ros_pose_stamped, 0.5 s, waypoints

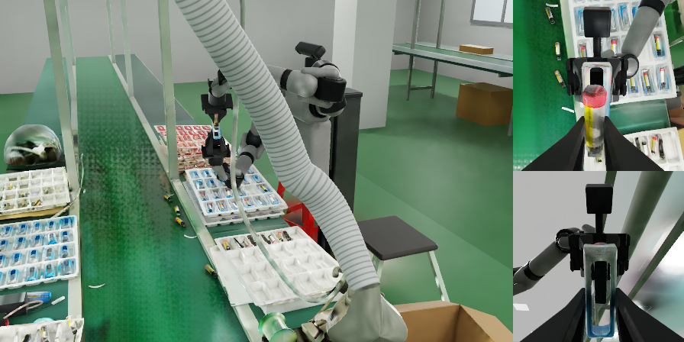R 370 30 377, 6 35 93, 98 -17 0, 24. L 377 59 431, -8 -52 -85, -99 17 0, 14. Camera 819 1706 864, -32 -88 -34, -94 34 0
right_pose: {position: {x: 0.3705, y: 0.0299, z: 0.3771}, orientation: {x: -0.139, y: -0.115, z: -0.753, w: 0.632}}
right_gripper: {position: 0.0239}
left_pose: {position: {x: 0.3769, y: 0.0590, z: 0.4311}, orientation: {x: 0.620, y: -0.735, z: 0.178, w: 0.207}}
left_gripper: {position: 0.0143}

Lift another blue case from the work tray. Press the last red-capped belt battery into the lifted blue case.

right_pose: {position: {x: 0.3704, y: 0.0302, z: 0.3772}, orientation: {x: -0.140, y: -0.115, z: -0.753, w: 0.633}}
right_gripper: {position: 0.0000}
left_pose: {position: {x: 0.3748, y: 0.0483, z: 0.4139}, orientation: {x: 0.619, y: -0.736, z: 0.179, w: 0.209}}
left_gripper: {position: 0.0000}
